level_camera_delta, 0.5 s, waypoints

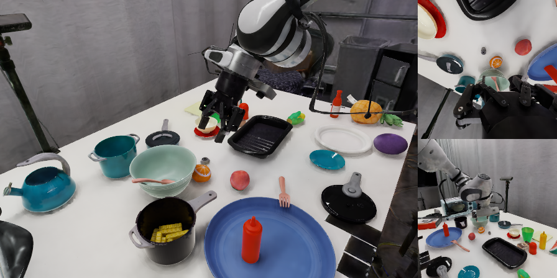R -6 356 583, -41 88 -25, 52 1 -85, 79. Camera 487, -1 53 84, 100 3 0

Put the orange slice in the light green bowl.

R525516512494507504501
